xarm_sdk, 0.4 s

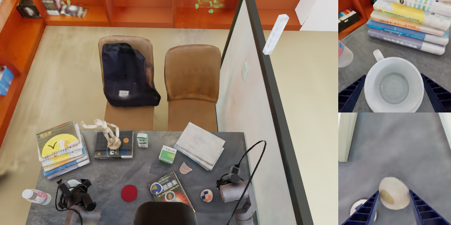R 299 -342 58, 29 -12 -95, -36 -93 0, 56. L 285 456 66, 54 54 -64, 71 -71 0, 103. Camera 80 -27 1278, 47 -1 -88, 1 -100 1
right.set_servo_cartesian([298.9, -342.3, 58.0, 179.8, -18.3, -21.0])
right.set_gripper_position(460)
left.set_servo_cartesian([285.4, 455.6, 66.1, -180.0, -49.9, 45.1])
left.set_gripper_position(845)

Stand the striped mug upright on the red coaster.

right.set_servo_cartesian([299.0, -342.2, 57.9, 179.8, -18.3, -20.9])
right.set_gripper_position(364)
left.set_servo_cartesian([287.9, 456.5, 61.8, -180.1, -50.0, 45.1])
left.set_gripper_position(850)
